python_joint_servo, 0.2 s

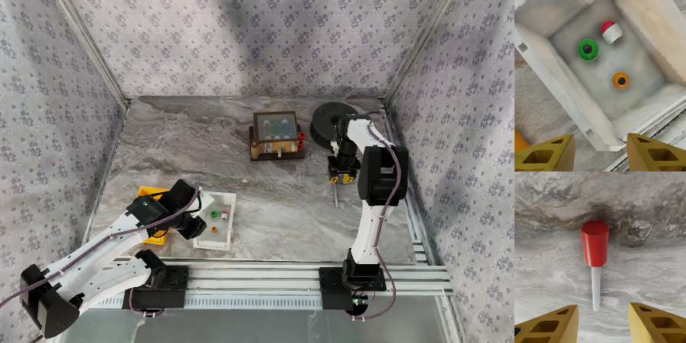R joints 0 121 91 -77 0 -1, 328 -302 57, -29 0 -96, 1 -100 0, 31. L joints -41 54 41 -58 1 2, 147 179 119, 24 -21 -95, -66 -75 0, 31. Camera -138 -15 952, 49 1 -87, 1 -100 0
right.servo_j([0.004, 2.113, 1.595, -1.347, -0.007, -0.018])
right.gripper.move(0.031)
left.servo_j([-0.722, 0.938, 0.715, -1.018, 0.019, 0.028])
left.gripper.move(0.031)

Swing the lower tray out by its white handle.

right.gripper.move(0.032)
left.servo_j([-0.766, 0.947, 0.718, -0.987, 0.012, 0.002])
left.gripper.move(0.032)
